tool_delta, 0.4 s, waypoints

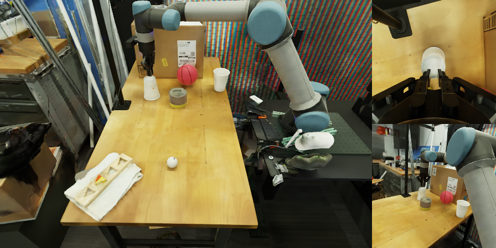R -180 482 937, 0 100 0, 22 0 97, 16. Camera 627, 0 66 75, 100 0 0

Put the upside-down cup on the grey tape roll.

R505496505500500500499
